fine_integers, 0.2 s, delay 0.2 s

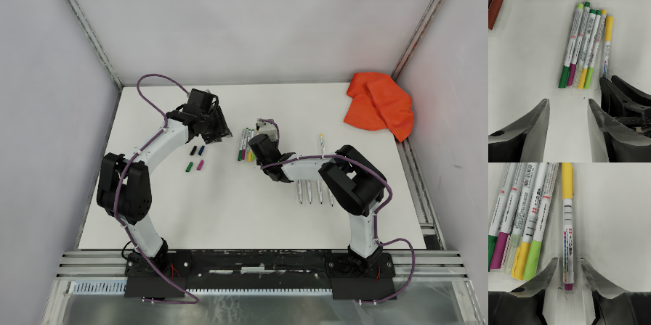R 390 -30 32, 82 8 -57, 11 -99 2, 22. L 402 109 128, 54 -31 -79, 13 -89 43, 34. Camera -165 10 949, 49 3 -87, 1 -100 -3
39008,-3045,3176,-27484,-1587,-14371,2160,40150,10887,12812,26226,3444,7293,3412

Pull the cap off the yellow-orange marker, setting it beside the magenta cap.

38925,-3009,2116,-27340,-1599,-14472,2187,40151,10887,12812,26226,3443,7293,3418
